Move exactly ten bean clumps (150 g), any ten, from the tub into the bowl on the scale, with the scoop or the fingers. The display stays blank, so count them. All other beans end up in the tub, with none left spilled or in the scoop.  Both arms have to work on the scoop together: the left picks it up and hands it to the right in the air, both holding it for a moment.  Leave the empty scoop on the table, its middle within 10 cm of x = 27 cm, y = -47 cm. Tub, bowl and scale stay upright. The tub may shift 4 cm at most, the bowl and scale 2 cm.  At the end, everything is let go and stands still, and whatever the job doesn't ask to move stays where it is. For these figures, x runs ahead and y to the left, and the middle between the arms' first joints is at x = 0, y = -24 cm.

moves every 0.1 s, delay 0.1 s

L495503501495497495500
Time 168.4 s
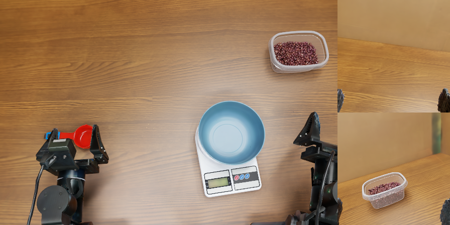C570 R589675308527502596595518473089 L444680306497511599599488505090

L491506502490493490500
L488505502487491485494
L485492502490488484494
L483485503492487483494
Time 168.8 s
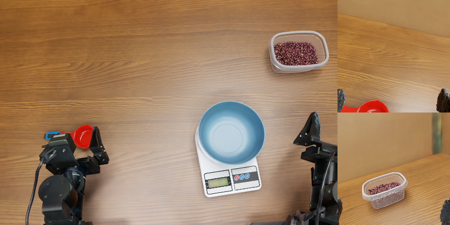C570 R589675308527502596595518473089 L443688306494531595597479513084

L482487504491486483500
L482488504491486483495
L483488505491486483500
L484488505492487484495
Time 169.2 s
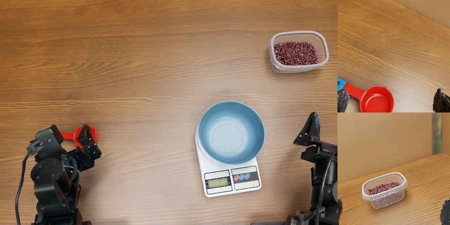C570 R589675308527502596595518473089 L437690306487549586589467532078

L485488506492487484500
L486489507492488483495
L487488508492489483500
L488489509492489483495
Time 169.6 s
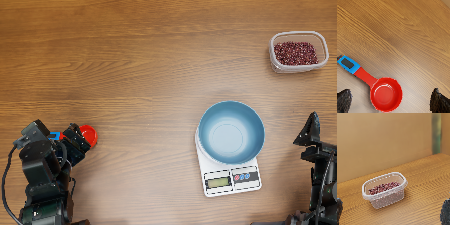C570 R589675308527502596595518473089 L432693306485566573576460551073

L489489510492490483500
L488489510492489484495
L488489511492489484500
L487490511493489484495
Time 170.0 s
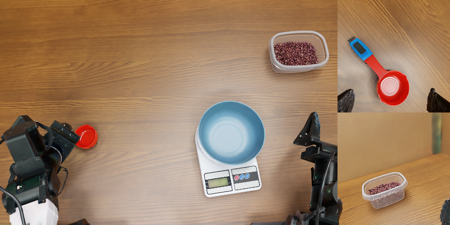C570 R589675308527502596595518473089 L429697305490581557561459568067

L487489512493489484500
L487491511492489484495
L487491512492489485500
L486492513492489485495
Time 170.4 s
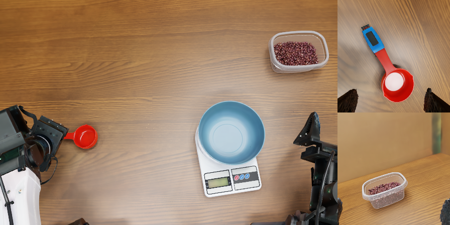C570 R589675308527502596595518473089 L425698306499591542544463582061

L485493513492489485500
L485494513492488485495
L485495513491488485500
L486495513492489486500
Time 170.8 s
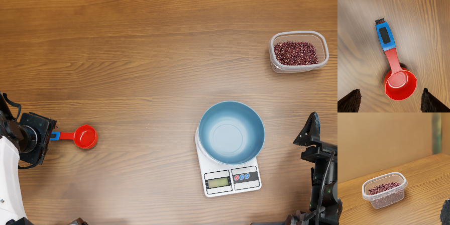C570 R589675308527502596595518473089 L421700306511596526527472592055

L486495513494490488500
L488494512496492490500
L488494512497492491494
L489495511496492492494
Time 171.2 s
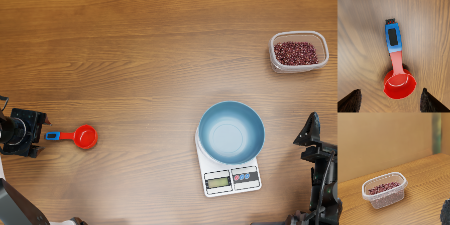C570 R589675308527502596595518473089 L418701307522596517516480597052

L489496510496492492500
L490495510497493493500
L491494510500495496500
L493493510502497498500
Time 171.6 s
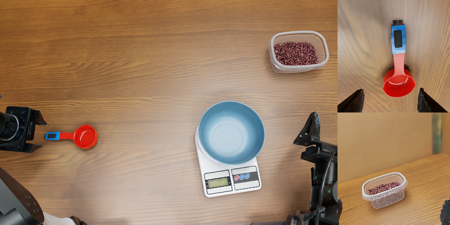C570 R589675308527502596595518473089 L416702308528595511509486599049

L495492508503498500500
L495493507503498500500
L495493507503498500500
L495493507503498500500
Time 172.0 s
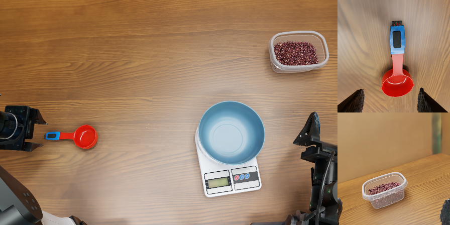C570 R589675308527502596595518473089 L416702309528595511508486599049

L496494506
L498497504
L499499502
hold
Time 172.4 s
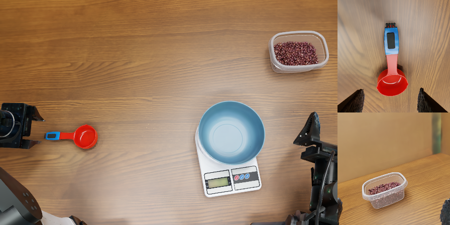C570 R589675308527502596595518473089 L415700310528595514507484598049

hold
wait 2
L500514501
L501528502
L504540500499501499500
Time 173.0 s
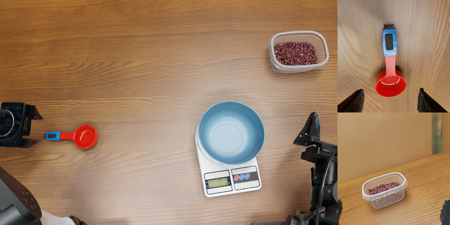C570 R589675308527502596595518473089 L413702313526595517507481598049

L510545493496502497500
L511534492496502497500
L512528493497501498500
L512525496
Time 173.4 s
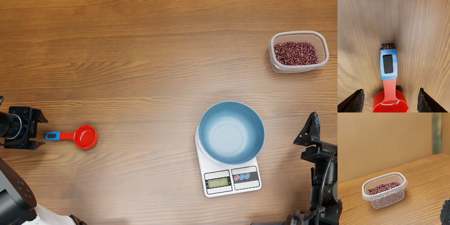C570 R589675308527502596595518473089 L413713313527595516506482598049

L514524495497501498500
L515522494496502498500
L514519494497502498500
L513518494497502499500
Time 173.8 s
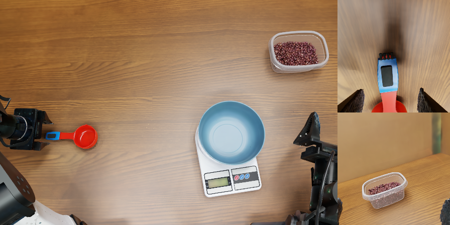C570 R589675308527502596595518473089 L415718313527595516506482598049

L513516493497501499500
L512516493497501499500
L512516493497501499500
L512517493497502499500
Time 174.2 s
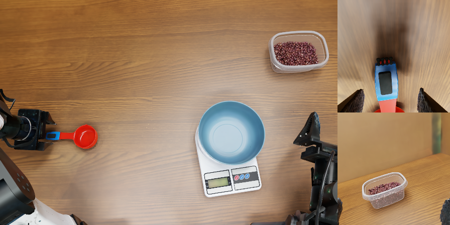C570 R589675308527502596595518473089 L416721314527595516506482598049

L512514493497502499500
L511511492497502499500
L510509492497501499500
L509508492497501499500
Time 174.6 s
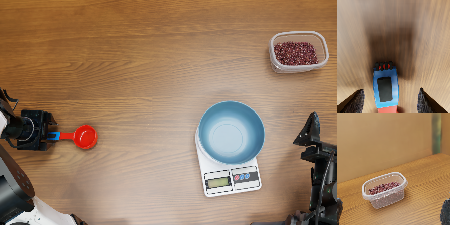C570 R589675308527502596595518473089 L416723314528595516506482598049

L509508492497502499500
L509508492498502499500
L507507494
L504504496
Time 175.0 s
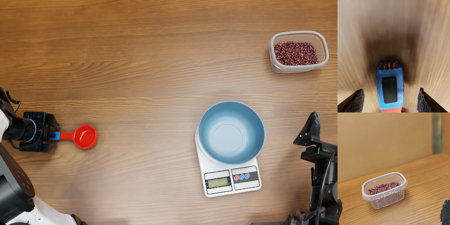C570 R589675308527502596595518473089 L418724312529595514506484598049

L501501499
L500500499500500500463
L500500500500500500463
L500500500500500500483
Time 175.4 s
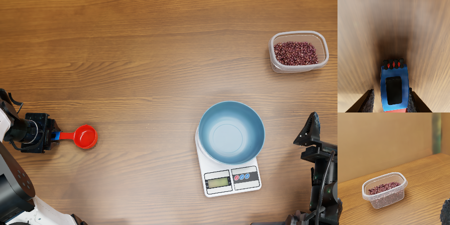C570 R589675308527502596595518473089 L419724312529595513507484598022

L500500500500500500492
L500500500500500500492
L500500500500500500492
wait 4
R490500503497493497500 L499486499
R480499506494486495500 L498471498
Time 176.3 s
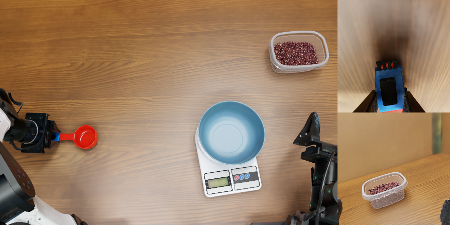C570 R588675309526502597595518474089 L419724312529595513507485599022

R470498509492480492500 L505462503
R467491509493477490500 L507454517506501504490
R465486509494475489500 L518458523508502505490
R464485509495474489500 L526466522506501504490
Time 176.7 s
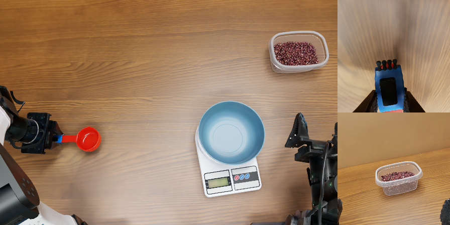C570 R580678312506513599599510492089 L425716311531595509510487599022

R463485509495474489500 L531472519505500503490
R464484509496474489500 L533474518504498502490
R464484509496474489500 L533474517503498502490
R463485509496473489500 L534474516503497501490
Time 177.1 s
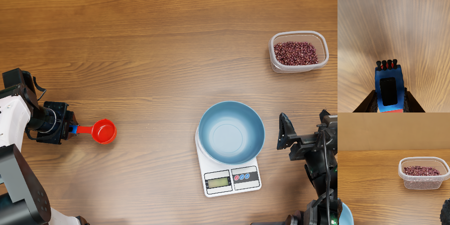C570 R570677314484523596599503516089 L437712315530595508515487598022

R462486508496473489500 L533473517503497501490
R463486508496474489500 L532471520505497502490
R464486508497474489500 L533470521505497502490
R466485509498474489500 L533470520505497502490
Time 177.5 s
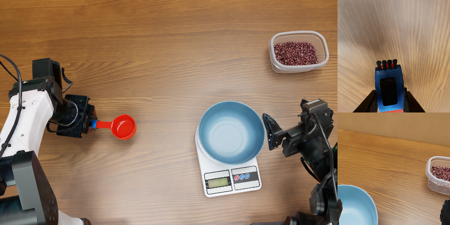C570 R559677317463536586591498540089 L451708317531595506517488598022

R466485509498474490500 L533470520505497502490
R466485509498474490500 L533470520505497501490
R466485509499474490500 L534471520505497501490
R467484509499474491500 L535472520504497501490
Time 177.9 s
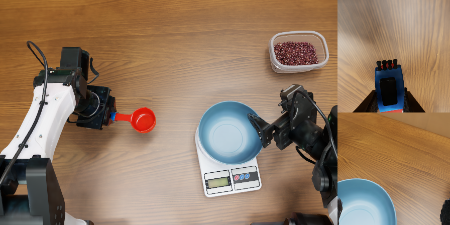C570 R549677319447548570578496562089 L463703321530595507519487597022

R467486509499474491500 L535475519503497501490
R467484510500474492500 L535478519502497501490
R467485510500474492500 L534480517502497501490
R467485510499474493500 L535480517502497501490
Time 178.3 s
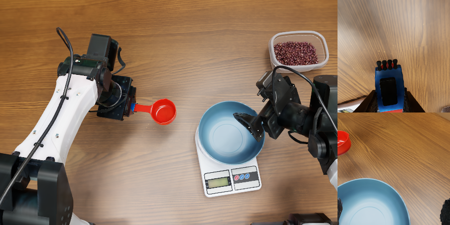C570 R539677321437560549560498580089 L476698325530595507522486597022

R469486510500475494500 L533480517502497500490
R473486510501477495500 L529481516502497500490
R477488509502481496500 L523483514502497500490
R484488507504486499500 L514486512502497501490
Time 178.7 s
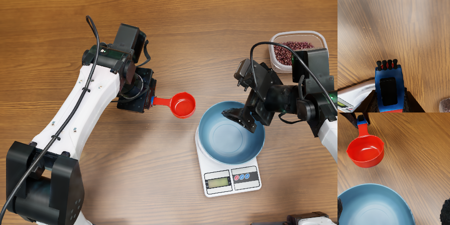C570 R531676324433568530541501591089 L487694328530595507522486596022

R486489506504488499500 L511487511502497501490
R487490504502489500500 L510488511502498501490
R486491505501490500500 L511488511503498500490
R487492504501491500500 L510488510503499500490
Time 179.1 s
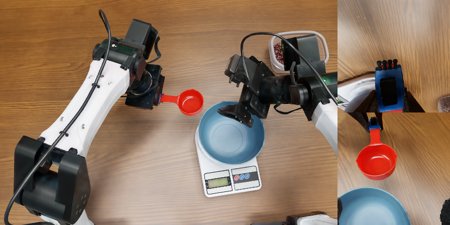C570 R528675324432570523533501594089 L491693329529595506522487597022

R488492504501492500500 L509488509
R489492505501492501500 L509488509
R489492505501492501500 L509488509
R489492504501493501500 L508488509
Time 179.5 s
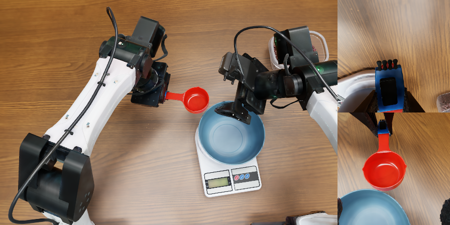C570 R526675325433572518527502596089 L494692330529595507523486596022

R490492503502494501500 L506489508
R492492503502496502500 L503490508
R494493503502497502500 L501491507
R495494502502497502500 L501491507
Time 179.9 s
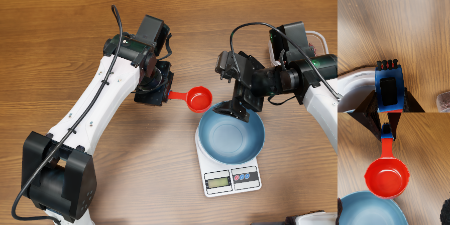C570 R525675325432572516525502597089 L495692330529595507522487597022

R495494502502497502500 L501491507
R495494502502497502500 L500491507
R495494502501498502500 L500493505
R497496501 L500496503
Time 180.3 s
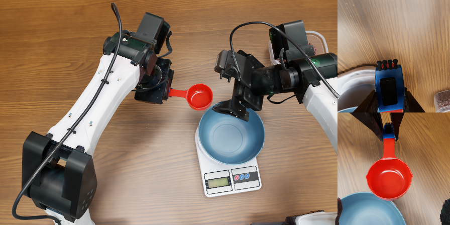C570 R524674326432571516523500597089 L495690332529595508521485597022

R498498500 L500498501
hold
hold
hold
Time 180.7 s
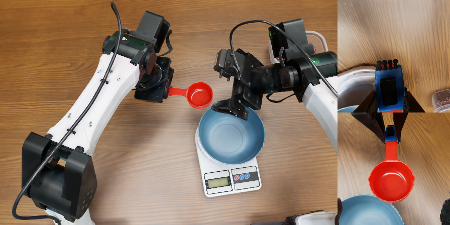C570 R524673326431570515522501597089 L495689332529595509521485597021

R494509501
R487518503500499500500
R484526502
R487534497495501498500
R492531496494502498500
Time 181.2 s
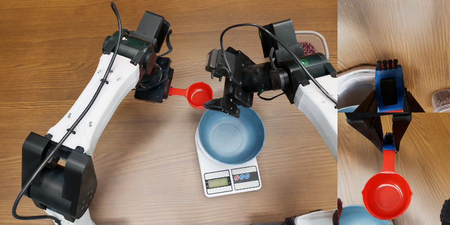C570 R518677328429568516518496598089 L495689332529595509521485597021

R494526498494503497500
R496523499495504497500
R497522498496504497500
R500519497496504497500
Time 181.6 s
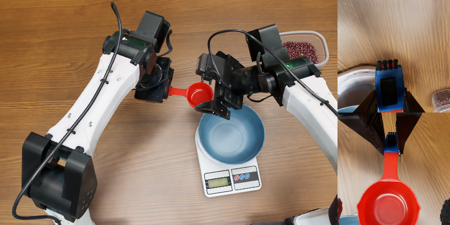C570 R514681328428568515517497598089 L495689332529595509521485597021

R501519497496504497500
R501519498496504497500
R500520498496503497500
R500520498496503497500
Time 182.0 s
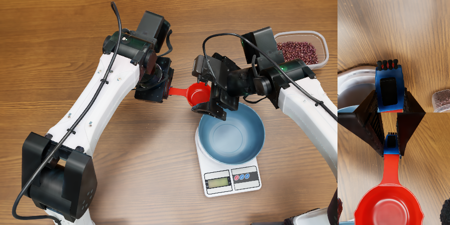C570 R513682328429568515518498598089 L495689332529595509521485597021

R501519498496503497500
R503517497496504497500
R504515497496504497500
R505513497496503497500
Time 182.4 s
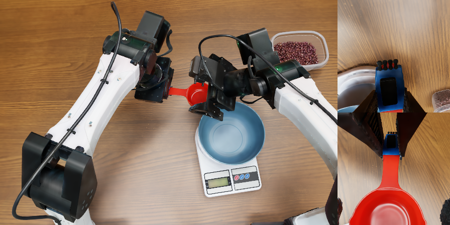C570 R511684329429569514518498598089 L495689332529595509521485597021

R505513497497503497500
R505512497497503497500
R505512497497503497500
R504509498498503498467
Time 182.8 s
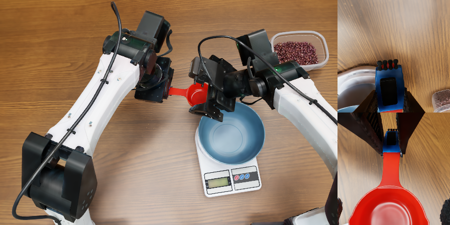C570 R512686328430570514519500598089 L495689332529595509521485597021

R503506499499502499467
R501503500499501500485
R501501500499501499494
R501501500500501499494
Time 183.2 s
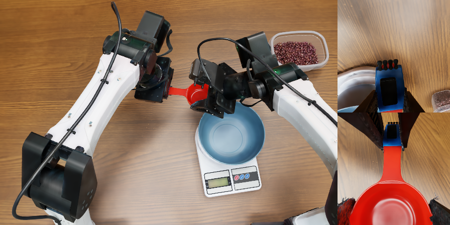C570 R512687328430570514520500598063 L495690332528596509521485597021

R501501500500501499494
R501501500500501499504
hold
R502501500
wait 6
L500500500500500500528
L500500500500500500528
R499498500 L500500500500500500517
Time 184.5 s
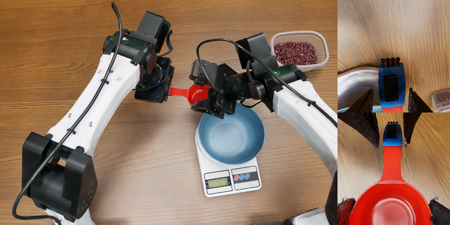C570 R513689328433573515523500597063 L495690332528596509521485597048

R496494500501497503500
R496494499500497503500
R496494499501497503500
R495494500501497503500 L497486499
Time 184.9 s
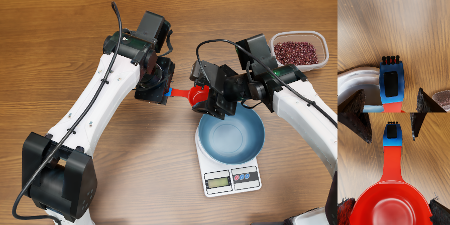C570 R513689327433573514522502597063 L495690332528596509521485597048

R496494501502498503500 L494471499
R497495502502498502500 L492458500
R498496503 L492453503504500498500
R513496501502503501500 L483465494504501498500
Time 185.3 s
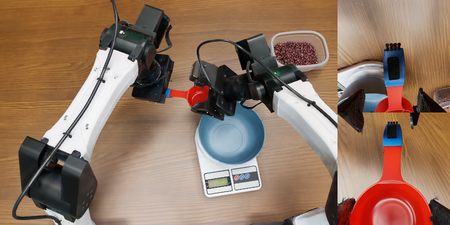C570 R513688327431571513520502598063 L494681330527596506521488597048

R527495500501507500500 L475476486504500497500
R540496498501510500500 L469486477503501498500
R545498493500510500500 L466494469
R546503490499510499500 L467500468
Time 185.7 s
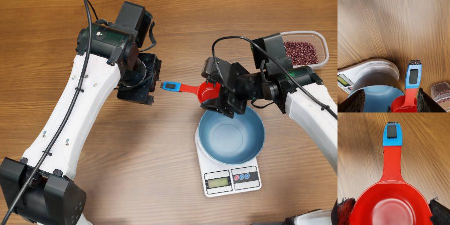C570 R523685328432570521529500596063 L485675324528596508520486597048

R545504489498510499500 L467502468
R544504489499510499500 L468503469
R544504489499510500500 L468502469
R543505489499510500500 L468503469502502499500
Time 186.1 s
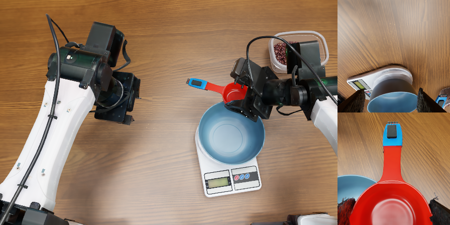C570 R538685327435570530541500591063 L474676314528596508520486597048

R543505489498510500500 L468503469502502499500
R542507488498510500500 L479503478
R541509489499510500500 L491502488501503499500
R539515488499510500500 L498502494500503499500
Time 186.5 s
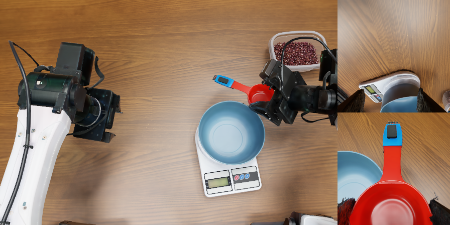C570 R553685326440570538553500585063 L467676307528595510520484597048

R537521488499509500500 L498503495
R533528488498507500500 L498502495
R530532490499506500500 L498502495
R525538491498505500500 L498501497
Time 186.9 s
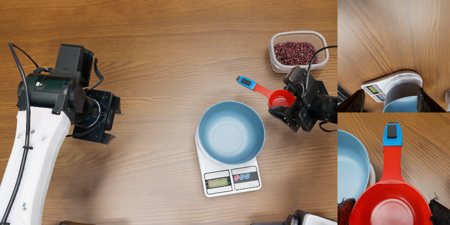C570 R565690325444570545562498579063 L467677306529595509521485597048

R521545490497504501500 L499500498
R517547489496504502500
R516547488496504502500
R509534488496503502500
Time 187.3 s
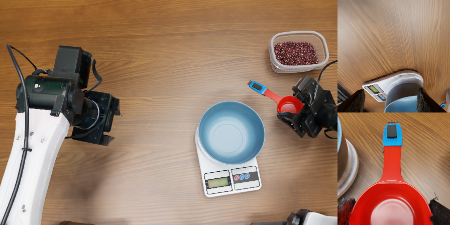C570 R573703325447570549566497575063 L466677306529595509521484596048

R505532488496502502500
R504530491497502502500
R503530489495502502500
R501529488494502502500
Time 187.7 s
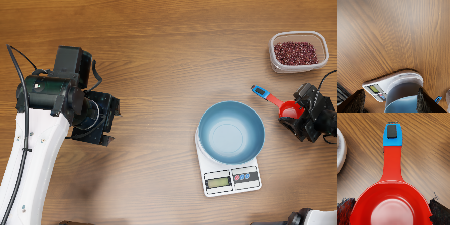C570 R576710325448570550567497574063 L466677306529595509521484596048

R500526490496501502500
R499525489496501502500
R498522488495501502500
R497519489496501502500
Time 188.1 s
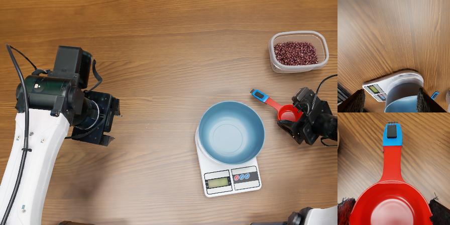C570 R576715325448570549567497574063 L466677306529595509521484596048

R498518490496501502500
R497519489495501502500
R497519489495501502500
R497517489496502502500
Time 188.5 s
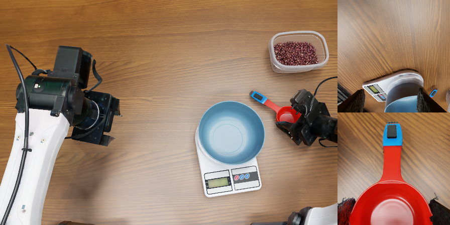C570 R576718325448570550567497575063 L466677306529595509521484596048

R497514488496501502500
R497512488495501502500
R497510489495502502500
R498510489495502502500
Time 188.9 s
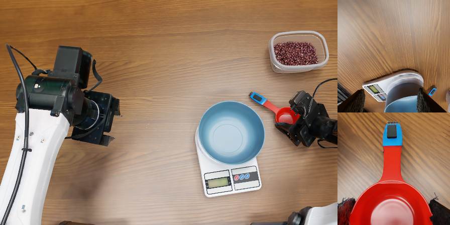C570 R576719325448570550566497575063 L466677306529595509521484596048

R498510489495502502500
R498509489496502502500
R498508491496501502500
R499505495
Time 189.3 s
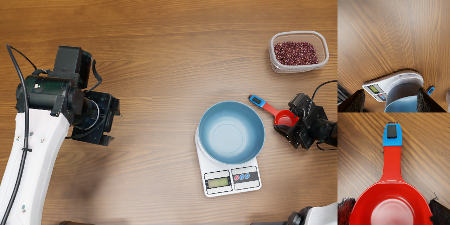C570 R576721323447570548567499574063 L466677306529595509521484596048

R500503498
R500502498
R500502498
R500502498
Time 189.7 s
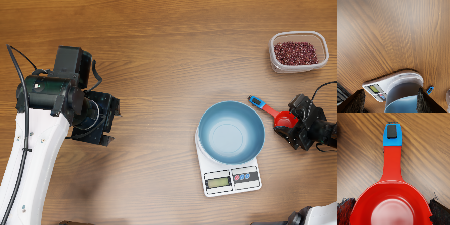C570 R576721323447569548567500574063 L466677306529595509521484596048

R500502499
R500502499
R501502499
R501502499
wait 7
R501501500500500499527
R500501500500500499527
R499498501501500500515
R498494503
